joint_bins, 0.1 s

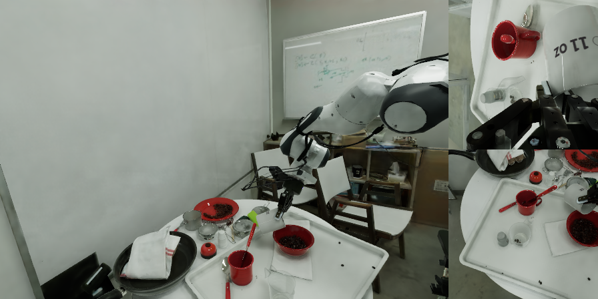R joints -9 65 -26 -76 72 106 115, 666 -174 169, 20 66 -72, 6 -75 -66, 8. Camera 396 561 647, 55 -80 -24, -83 -55 -6

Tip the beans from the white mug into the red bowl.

124 128 131 124 136 127 113 0
